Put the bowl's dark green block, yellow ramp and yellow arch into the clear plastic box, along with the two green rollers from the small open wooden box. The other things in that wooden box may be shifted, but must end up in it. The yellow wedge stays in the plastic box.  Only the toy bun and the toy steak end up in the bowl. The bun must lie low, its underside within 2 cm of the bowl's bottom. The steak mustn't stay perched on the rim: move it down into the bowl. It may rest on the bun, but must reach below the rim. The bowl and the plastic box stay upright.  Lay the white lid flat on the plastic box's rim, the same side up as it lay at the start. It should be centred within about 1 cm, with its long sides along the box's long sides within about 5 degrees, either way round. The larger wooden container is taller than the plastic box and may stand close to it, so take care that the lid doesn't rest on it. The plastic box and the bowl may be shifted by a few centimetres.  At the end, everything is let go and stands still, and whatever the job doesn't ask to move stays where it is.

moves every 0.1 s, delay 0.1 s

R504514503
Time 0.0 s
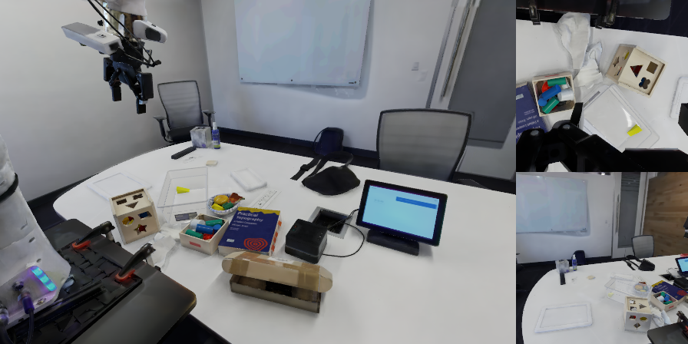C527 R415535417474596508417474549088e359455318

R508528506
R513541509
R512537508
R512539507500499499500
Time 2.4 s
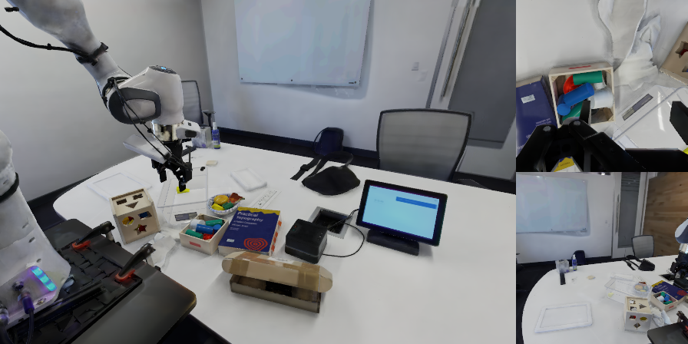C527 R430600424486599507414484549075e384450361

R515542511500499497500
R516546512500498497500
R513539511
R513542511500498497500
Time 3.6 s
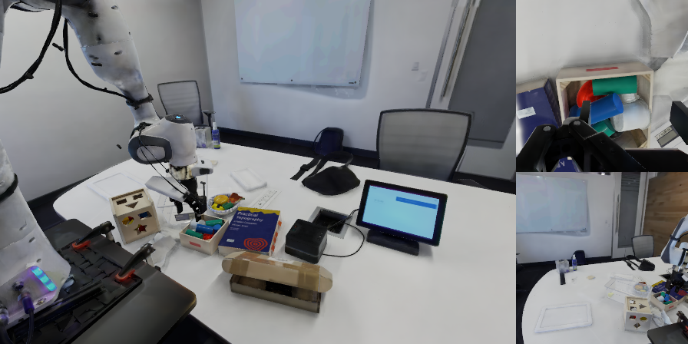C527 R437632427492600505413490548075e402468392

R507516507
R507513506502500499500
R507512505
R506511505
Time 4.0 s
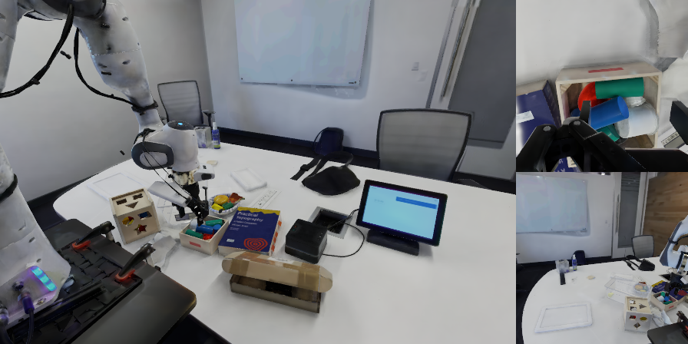C527 R438636428492600505413491548075e405471395

R506511505
R505508505
R505505505
R505503504
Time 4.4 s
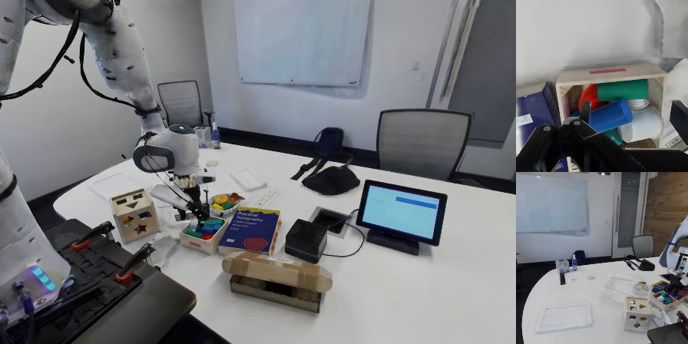C527 R438639428492600505413491548075e407473396

R505501504
R504501504
R504500504
R503501503
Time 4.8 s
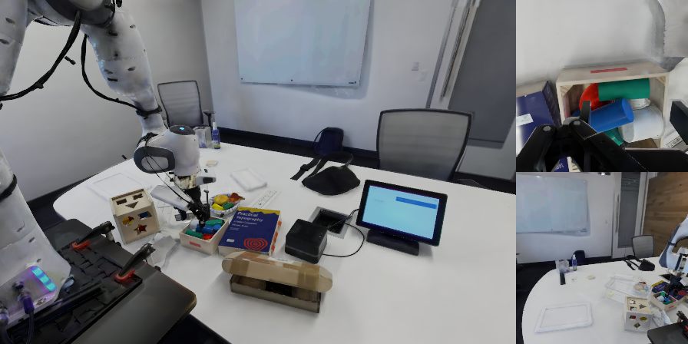C527 R439639428492600506413491548075e408474396

R502501502
hold
hold
hold
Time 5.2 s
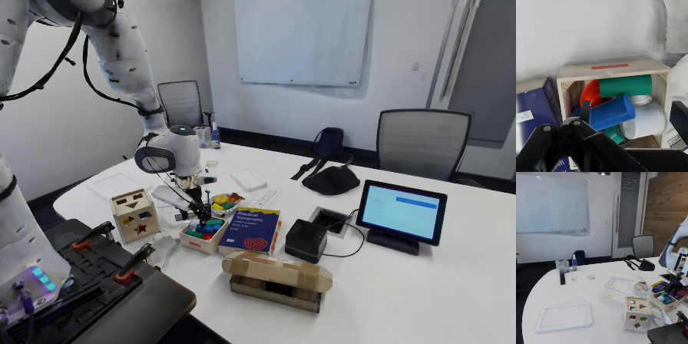C527 R440639429493600507413490548075e409474396

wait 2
R500507501500499499500
R500515502
R500523504500499498500
R501527504
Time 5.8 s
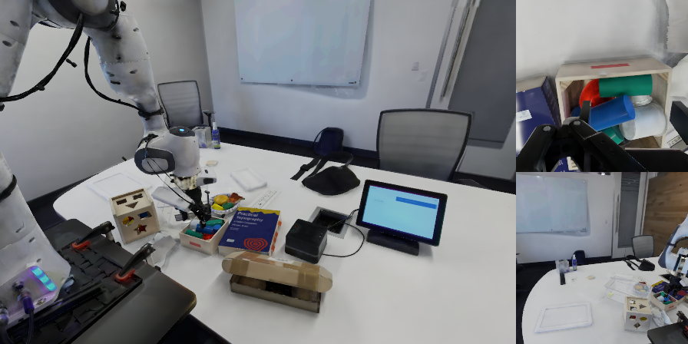C527 R439641429494600507412491547075e410476396

R502523503
R502520503
R502517503
R502514503500499499500
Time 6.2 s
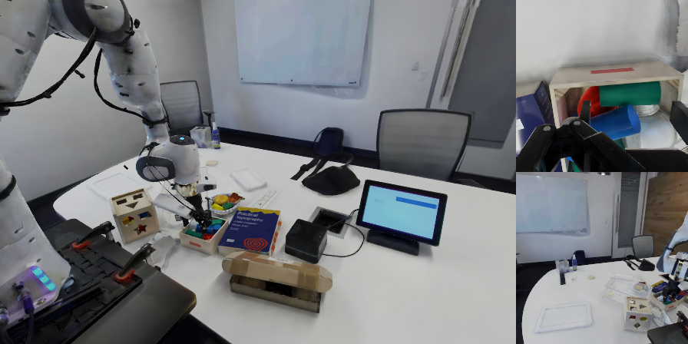C527 R439647430495600506412492547075e413481399

R501511502
R500510501
R500510501
R500510501
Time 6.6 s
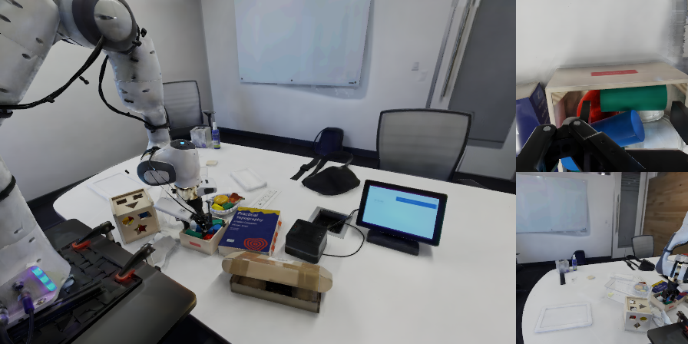C527 R439651430495600506412493546075e416485400

R500510500
R501508500
R501505500
R501503500
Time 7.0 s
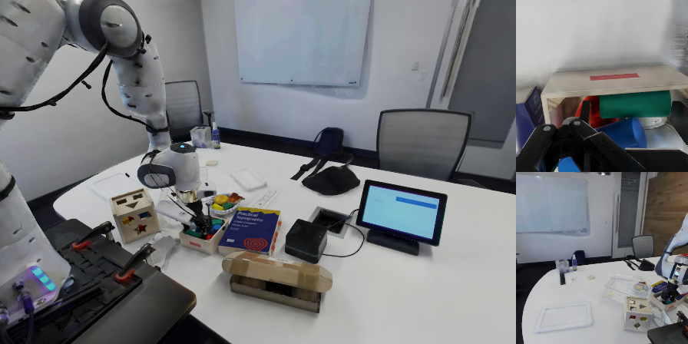C527 R439653430495600506412493546075e417487401

hold
hold
hold
hold
R500500500500500500460
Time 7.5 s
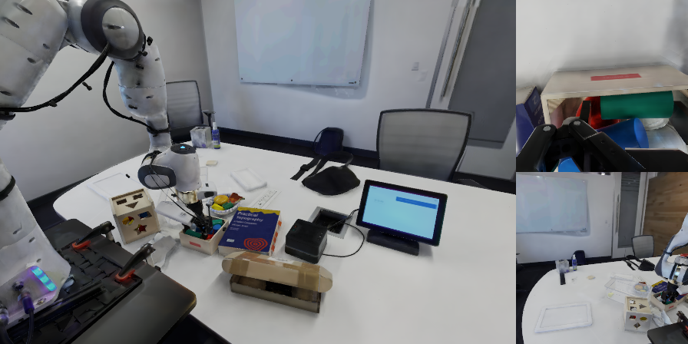C527 R439654430495600506412493546075e418487401

R500500500500500500460
R500500500500500500460
R500500500500500500460
R500500500500500500460
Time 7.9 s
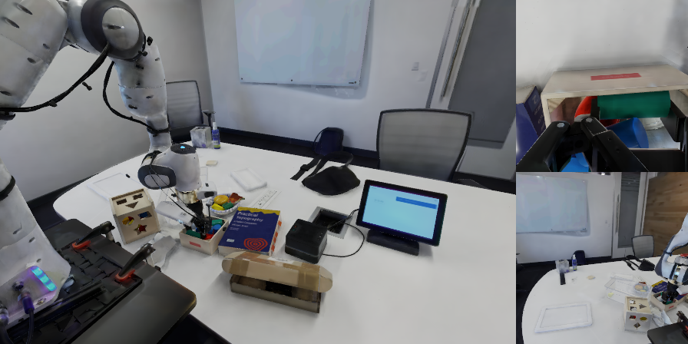C527 R439654430495600506412493546060e418487401

R500500500500500500460
R499494498500500500460
R497488496
R497481496
R497475496
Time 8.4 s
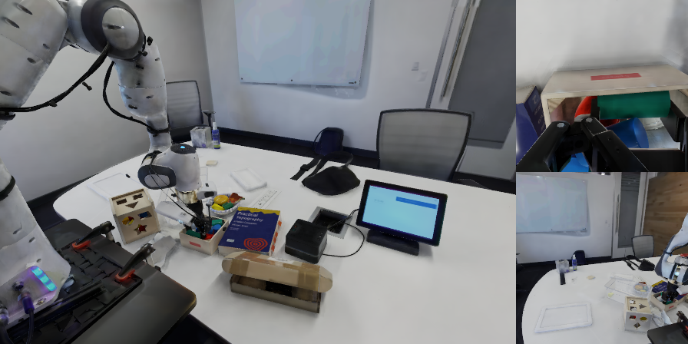C527 R439654430495600506412493546060e418487400

R495464497
R492456498
R487446511498506501490
R482439524497513501490
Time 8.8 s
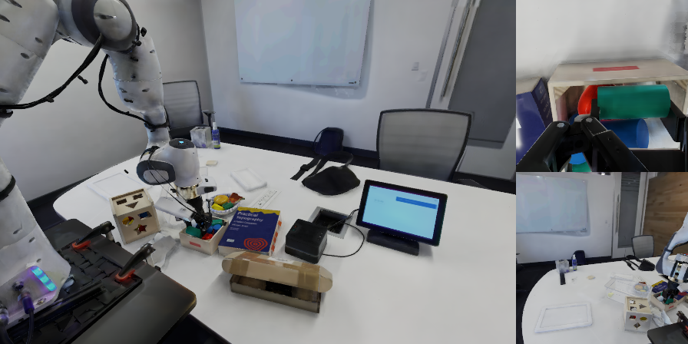C527 R440648431496600507411494546060e414483400

R479442535496516500490
R475448541496516500490
R476457539496516500490
R483471524496513501490
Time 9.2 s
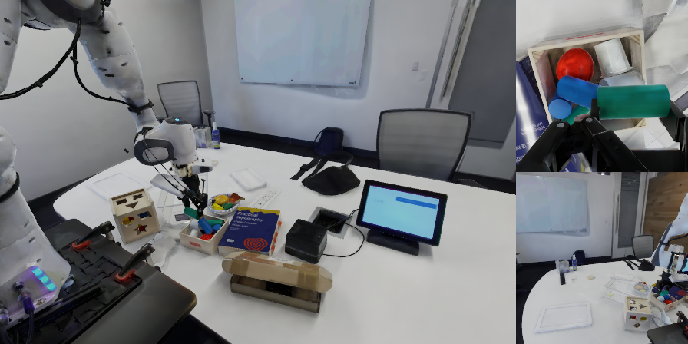C527 R437635442498600506418496557060e397474402

R489478524496513501490
R491483528496514501490
R491483536496515500490
R491487530497512500490
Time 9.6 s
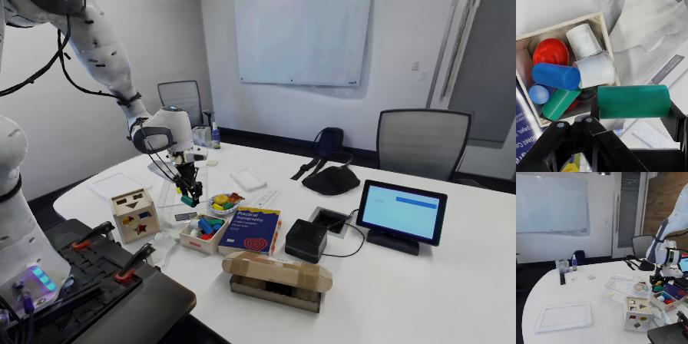C527 R433629452499600504425497567060e387472403

R490494532496512499490
R490501533495513499490
R490505539494515499490
R493506531495512499490
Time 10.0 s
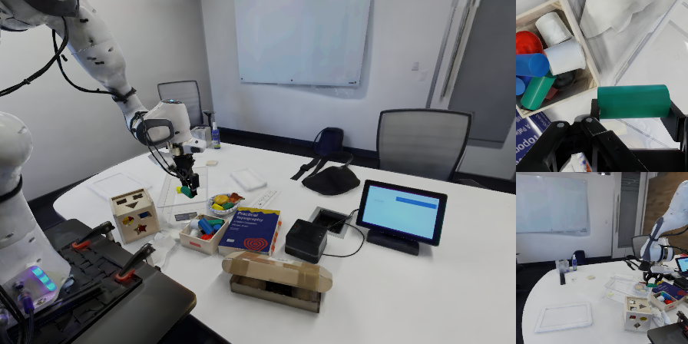C527 R430626463500600504434497575060e382473406

R494513531495512498490
R494520530495514497490
R494526533494515497490
R495521526495512498490
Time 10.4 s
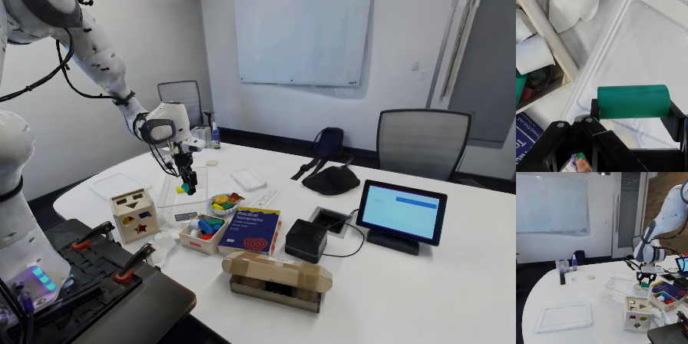C527 R427630473501600502443499582060e378479412

R497527523495510498490
R498532520496510498490
R497538520496511498490
R496531517497509499490
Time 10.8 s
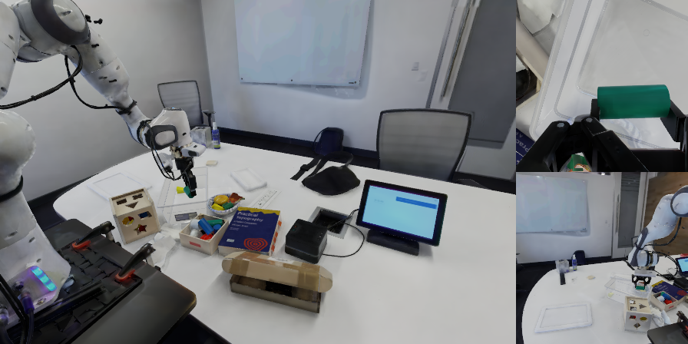C527 R426638479503600499450502587060e376488418

R495533514497507499490
R495532512498505500490
R495530510499504500490
R495527509499503501490
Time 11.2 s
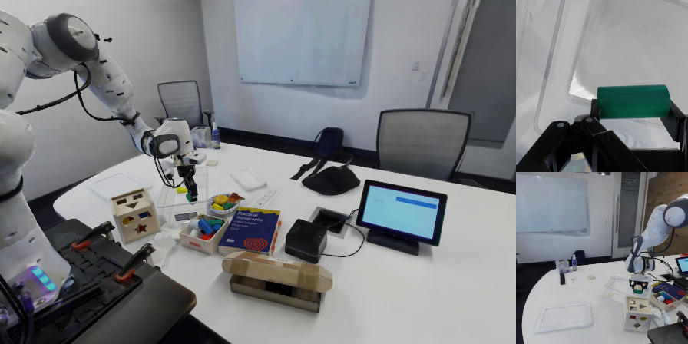C527 R426649482504600497454505589060e375497423

R497520508500503500490
R499515507500503500490
R500512506501503500490
R499510505501503500490
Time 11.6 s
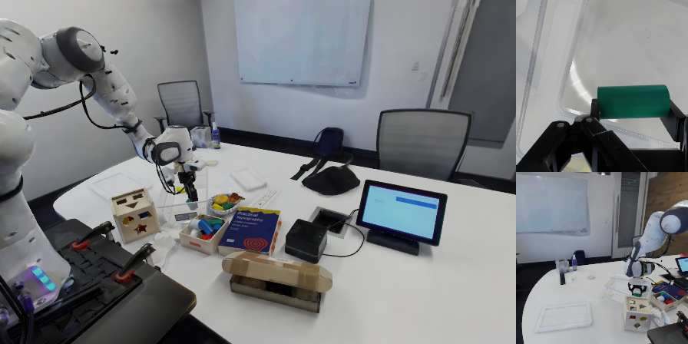C527 R425656483504600496454505589060e376503426

R498509505501503500490
R498508504
R498507504
R498507504
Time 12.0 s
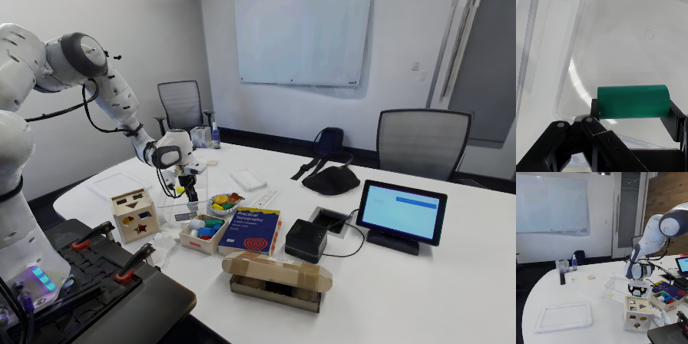C527 R425659482504600496454505589060e376506426

R498505504
R499502504
R499500504
R499498505
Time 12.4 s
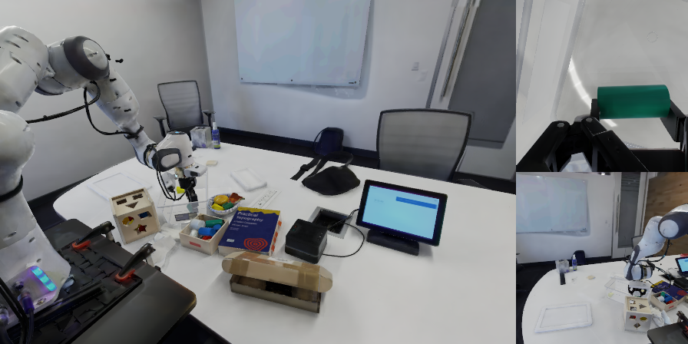C527 R425661482504600496454505589060e377508427

R498497505
R498497505
R498498503
R498499502500502501514
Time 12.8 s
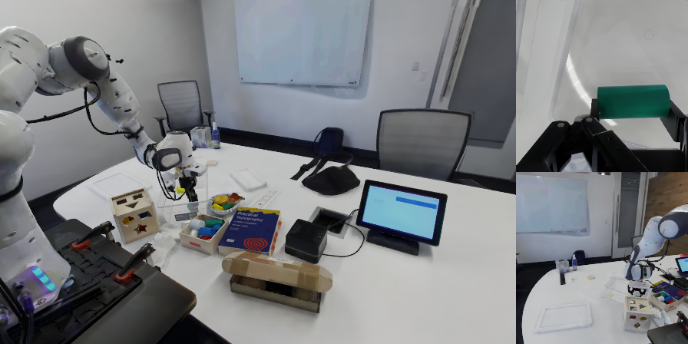C527 R425661483504600497455505589060e377508427

R499499500500501501512
R499499499499501501512
R499499499499500501505
hold
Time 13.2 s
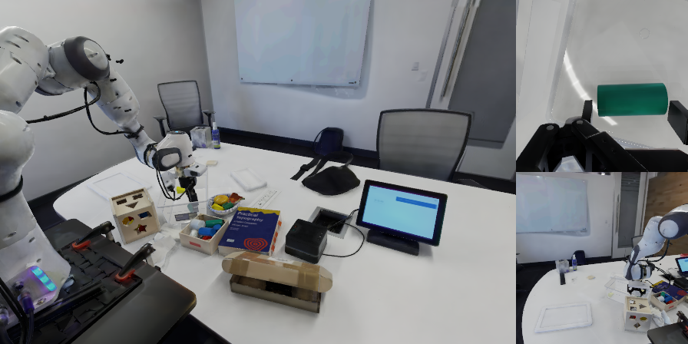C527 R424661484504600497457504590072e377508427

hold
hold
hold
hold
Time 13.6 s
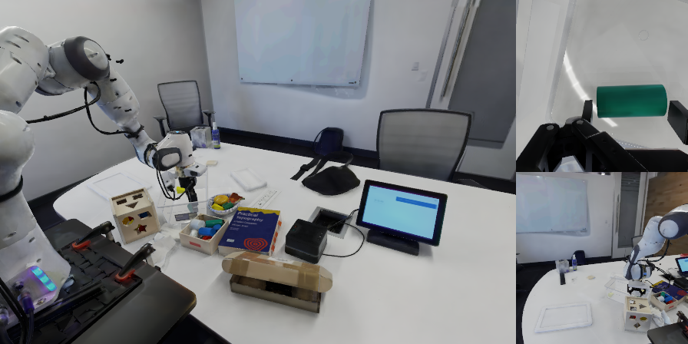C527 R424661484504600497457504590072e377508427

hold
hold
R499490494
R498481488
R499468486
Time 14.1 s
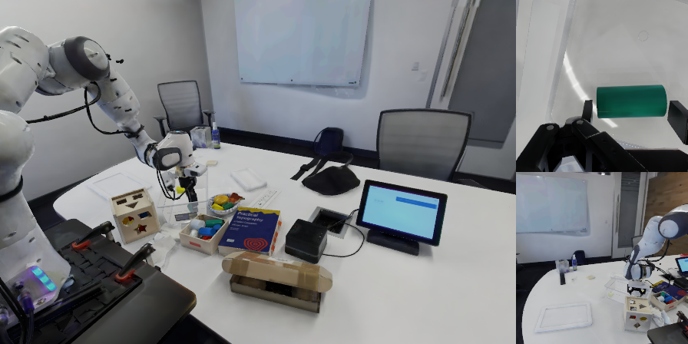C527 R424661484503600497457505590072e377508427

R501456485
R503448483500501499500
R503444480500501500500
R505442471500503500500
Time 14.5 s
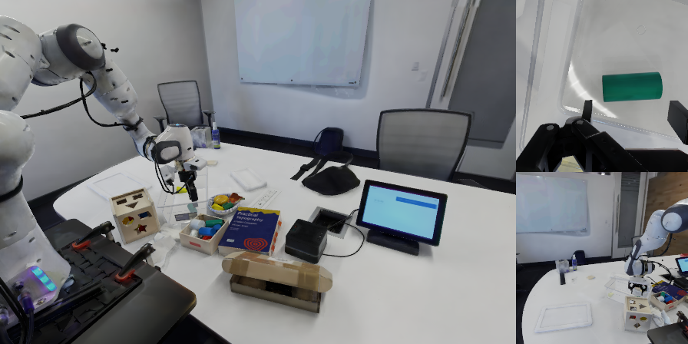C527 R426652483503600498459503591072e377500424

R508440464500505500500
R517442454501507501478
R523444447501508501478
R525458444501508502482
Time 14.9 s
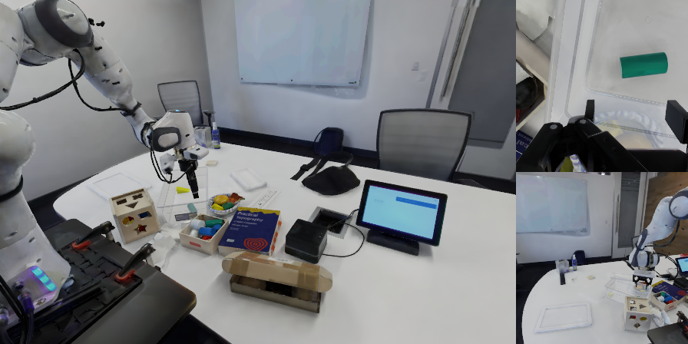C527 R431637476503600499465502594063e377487418

R523471444502507502492
R522481446502506502500
R521493449502505501500
R520500453503505500500
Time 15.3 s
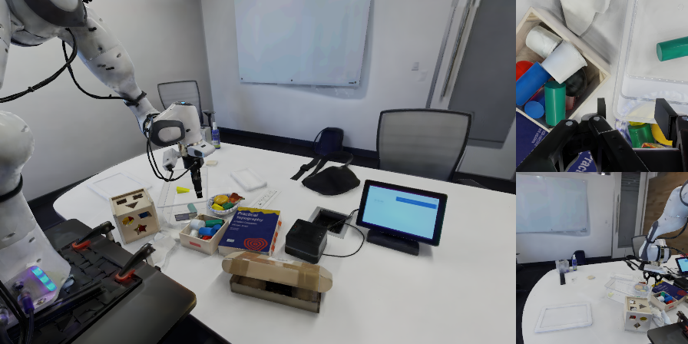C527 R439629463501600500473501596050e381478411

R517505459504505500500
R511505469503503500500
R507507476503502499500
R505507482503501499500
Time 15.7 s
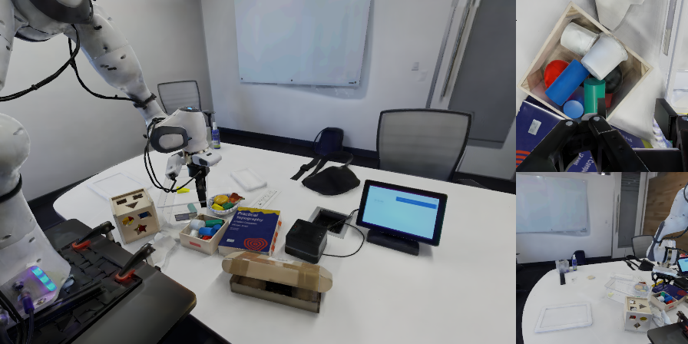C527 R446632449499600500479499598050e388477408

R504508485503500498500
R504508486
R505508487
R505508488
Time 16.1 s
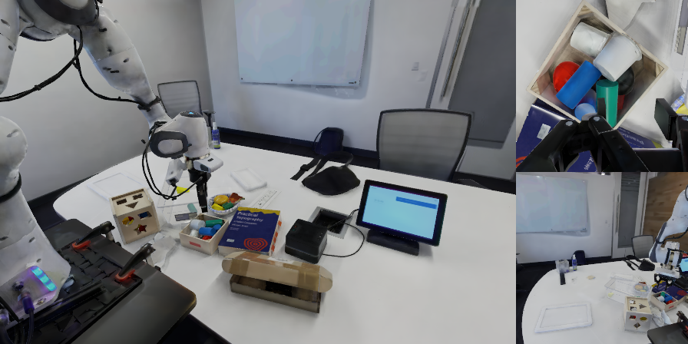C527 R447634446498600502481498598050e391477407

R505508489
R505509490
R506509490
R506509490
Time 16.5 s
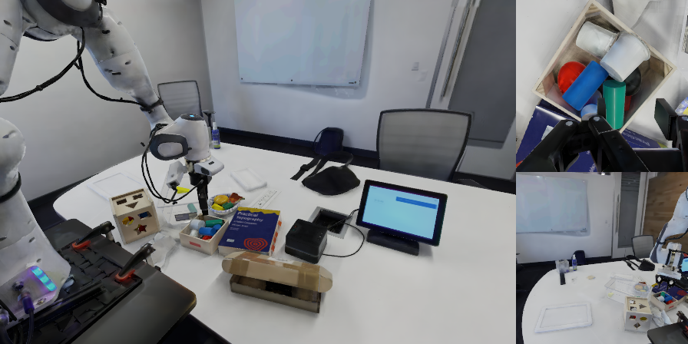C527 R447635443498600503481497598050e394477407

R505507492
R504505494
R503504495
R503503496
